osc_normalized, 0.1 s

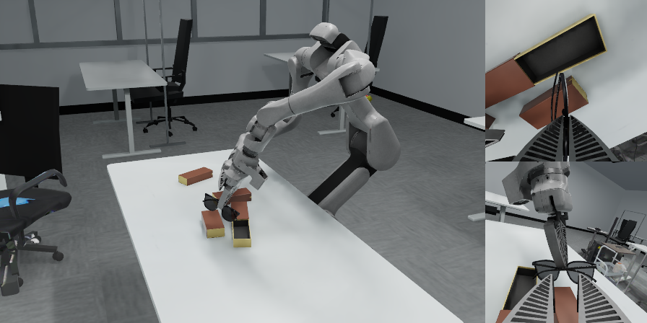R 464 99 142, 53 82 -21, 83 -46 31, 35. L 511 184 120, 33 -31 -89, 70 72 1, 4. Camera 983 1685 861, -32 -88 -34, -94 35 0

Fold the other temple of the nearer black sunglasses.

[-0.011, 0.002, -0.021, -0.073, 0.094, 0.017, -0.27, -0.023, 0.022, 0.044, 0.067, -0.069, -0.074, 1.00]
